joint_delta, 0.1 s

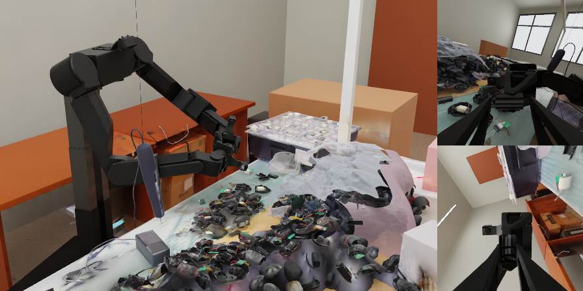R joints -28 2 24 -72 -111 -22 67, 459 77 144, -2 100 2, -28 2 -96, 22. L joints 30 -39 -53 76 55 -41 19, 452 99 146, 41 -90 17, -90 -36 25, 54. Camera 1032 -1606 804, -32 88 -34, 94 34 0

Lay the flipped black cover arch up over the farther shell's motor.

R500500500500500500500494 L498499501503500506501476
